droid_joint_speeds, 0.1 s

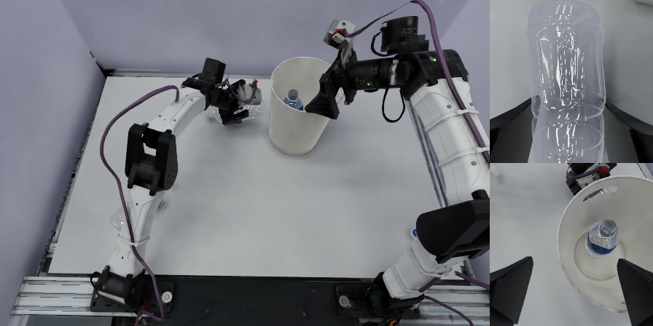R joints 9 106 113 -55 -45 -36, 424 -132 300, 36 78 -51, 90 -43 -2, 93. L joints -18 150 133 -37 32 61, 575 55 34, 30 -65 -69, -95 -13 -29, 62. Camera -27 29 799, 47 0 -88, 2 -100 1

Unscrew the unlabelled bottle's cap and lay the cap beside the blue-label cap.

[0.04, -0.06, -0.06, -0.02, 0.07, 0.31, 0.44, 0.01, -0.48, -0.46, -0.21, -0.34, 0.53, 0.77]
